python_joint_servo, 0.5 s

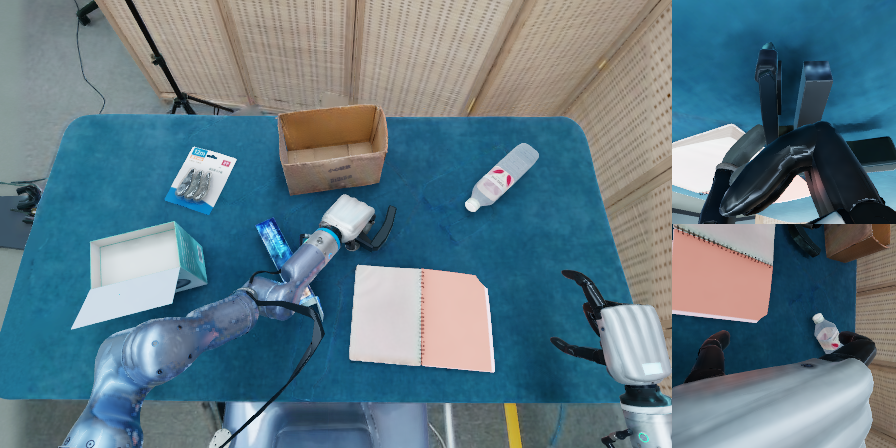R joints 2 -62 3 -94 -93 94 5, 328 -381 218, 55 39 -74, 80 2 60, 105, tips 10 68 137, 5 159 139, -8 82 87, -26 81 81, -40 82 67. L joints -88 -110 -9 -43 29 26 25, 507 -69 31, -25 -43 -87, 86 -51 0, 25, tips 14 100 106, 33 121 133, 33 87 88, 41 86 64, 54 82 51. Camera 216 -19 821, 38 1 -93, 2 -100 0
right.servo_j([0.043, -1.082, 0.044, -1.641, -1.623, 1.636, 0.085])
right.gripper.move(0.105)
right.move_thumb(0.010, 0.068, 0.137)
right.move_index(0.005, 0.159, 0.139)
right.move_middle(-0.008, 0.082, 0.087)
right.move_ring(-0.026, 0.081, 0.081)
right.move_little(-0.040, 0.082, 0.067)
left.servo_j([-1.534, -1.925, -0.165, -0.756, 0.500, 0.456, 0.441])
left.gripper.move(0.025)
left.move_thumb(0.014, 0.100, 0.106)
left.move_index(0.033, 0.121, 0.133)
left.move_middle(0.033, 0.087, 0.088)
left.move_ring(0.041, 0.086, 0.064)
left.move_little(0.054, 0.082, 0.051)

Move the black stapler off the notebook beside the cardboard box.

left.servo_j([-1.514, -2.006, -0.188, -0.615, 0.629, 0.405, 0.345])
left.gripper.move(0.000)
